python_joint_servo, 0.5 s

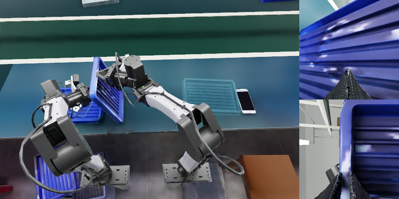R joints 35 93 66 16 -33 79, 351 177 286, 37 91 -18, 0 -20 -98, 13. L joints 32 88 55 -30 71 -14, 341 202 195, 61 -73 -29, 0 -37 93, 0. Camera -100 -16 846, 50 -1 -86, -3 -100 -1
right.servo_j([0.612, 1.628, 1.145, 0.275, -0.572, 1.377])
right.gripper.move(0.013)
left.servo_j([0.556, 1.528, 0.953, -0.531, 1.238, -0.242])
left.gripper.move(0.000)

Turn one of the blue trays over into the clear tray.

right.servo_j([0.539, 1.527, 1.326, -0.128, -0.600, 1.213])
right.gripper.move(0.000)
left.servo_j([0.706, 1.617, 1.126, -1.059, 1.280, 0.228])
